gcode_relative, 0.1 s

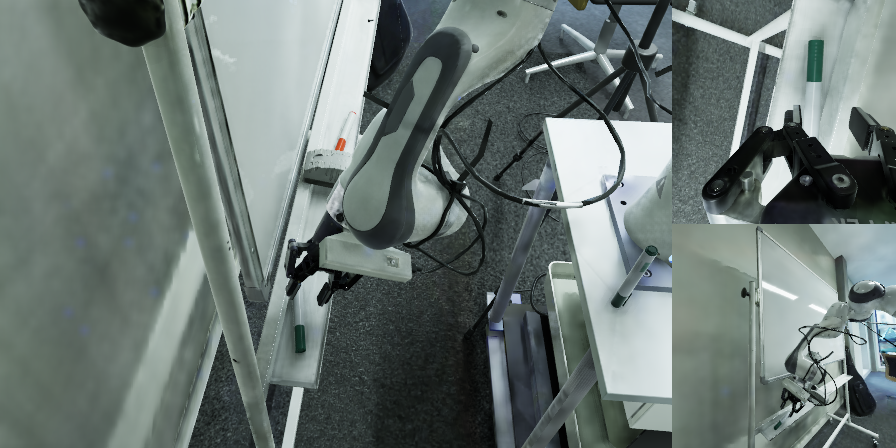R 606 176 63, 40 28 -87, 88 16 45, 50. Camera 513 692 846, 6 -65 -76, -100 -9 0

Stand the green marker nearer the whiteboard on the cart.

G91 G1 X1.6 Y0.2 Z-3.8 A0.0 B0.0 C0.4 S24.0
